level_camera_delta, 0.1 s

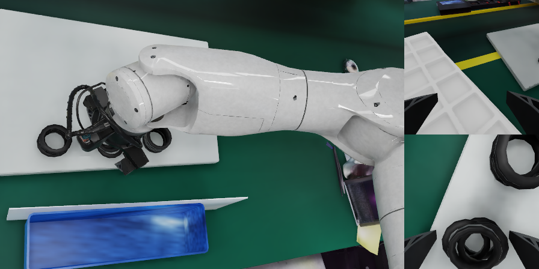R 155 687 233, 1 100 0, -57 0 82, 84. L -238 563 78, 21 56 80, 97 -1 -24, 90. Camera 717, 42 84 34, 89 -45 0

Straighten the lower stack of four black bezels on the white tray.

R498500500500503501461
